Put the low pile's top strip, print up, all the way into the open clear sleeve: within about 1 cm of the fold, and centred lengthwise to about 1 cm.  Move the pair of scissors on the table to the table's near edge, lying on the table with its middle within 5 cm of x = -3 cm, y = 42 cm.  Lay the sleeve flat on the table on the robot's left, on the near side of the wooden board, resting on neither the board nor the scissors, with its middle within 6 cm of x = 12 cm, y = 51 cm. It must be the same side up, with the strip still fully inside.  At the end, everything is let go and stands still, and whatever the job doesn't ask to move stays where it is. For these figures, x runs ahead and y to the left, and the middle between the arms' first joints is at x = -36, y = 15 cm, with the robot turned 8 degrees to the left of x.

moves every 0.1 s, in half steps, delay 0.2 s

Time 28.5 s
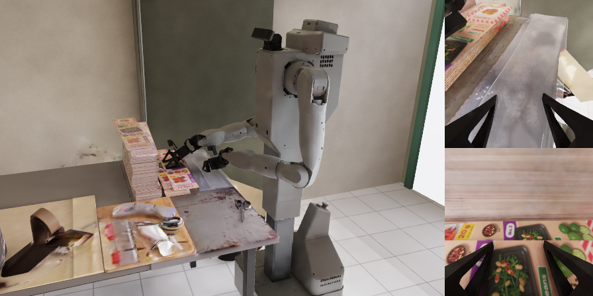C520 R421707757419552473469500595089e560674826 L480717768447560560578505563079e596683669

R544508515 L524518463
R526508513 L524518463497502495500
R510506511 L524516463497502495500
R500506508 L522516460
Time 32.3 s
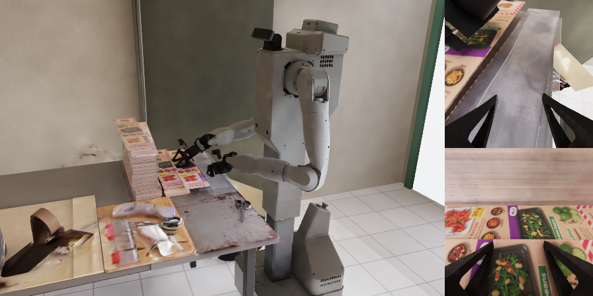C520 R434708761418550472467500595089e571671832 L487717753451561563581504559079e601680655

R499510510 L497518489
R502510509 L497516489
R499508510 L497518489
R499510510 L497518489
R499510510 L497516489
R499508510 L497516489
R499510510 L495518488
R501510511 L497518489
R499510510 L497518489
R505510512 L491518487
R509510513 L487518486
R511512513 L489518487
R513512514 L493518488
R513514514 L495518486
R515514514 L495518488
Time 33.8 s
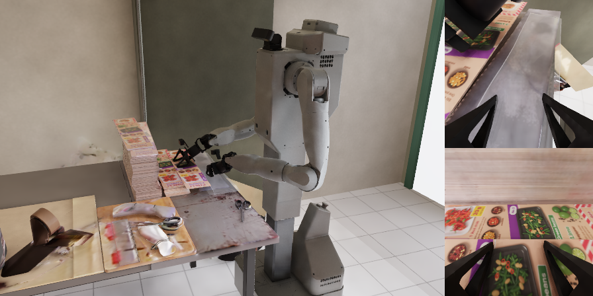C520 R435708761418550472467501595089e572671833 L486717753452561563581503559079e601680655

R515514514 L495516488
R515514514 L495518486
R505508512 L495518486
R499506510 L495518488
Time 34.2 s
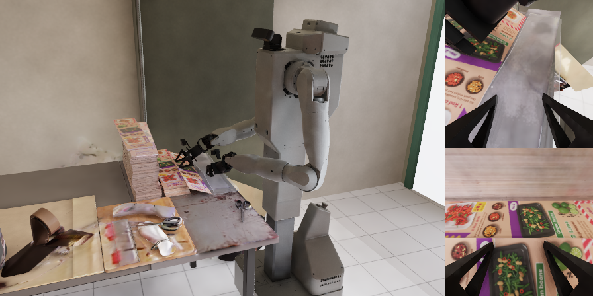C520 R438709762419551471467501594089e574670834 L486717753452561563581503559079e601680655

R496506509 L495518486
R496504509 L495518486
R496506509 L495518488
R496506509 L495518488
R496504509 L495518486
R495506511 L495518486
R495506511 L495518488
R496504509 L495518486
R496504509 L495518488
R496504509 L495518488
R495506511 L495518486
R497508512 L495518486
R499510512 L495518488
R507512514 L505518489
R513514516 L515518491
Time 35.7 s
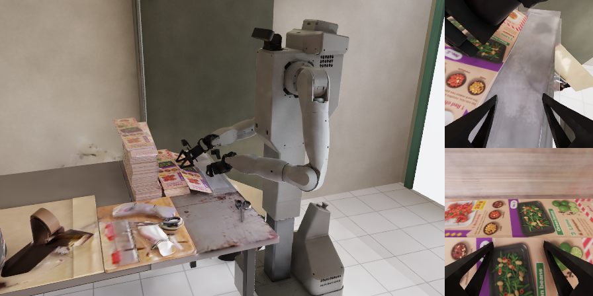C520 R439709762419551471467501594089e575670834 L486717753452561563581503559079e601680655

R518514517 L521518491
R520516518 L529516491
R520514518 L535518492
R513504514 L538516497
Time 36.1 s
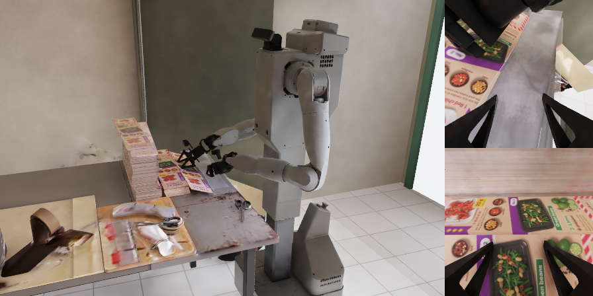C520 R442712764420553472467501595089e578669835 L487717752449560562580505560079e603680655

R501472504501498494500 L539516502
R496460501504498484500 L540516504
R484456500502500492500 L533516506
R468460494504502493500 L527516507499504496500
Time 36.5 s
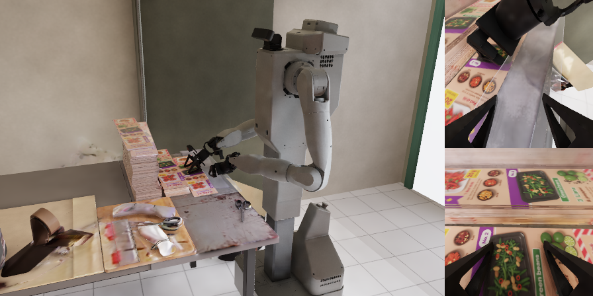C520 R451719767430566474466500594089e580668837 L490717751448561560579506561079e606680654

R466468487506502483500 L523514508499504496500
R460460486502502492500 L523514508499504496500
R459460483499502498500e450508495 L523516508500504494500
R464472487502502492500e444504502 L523514508500504494500
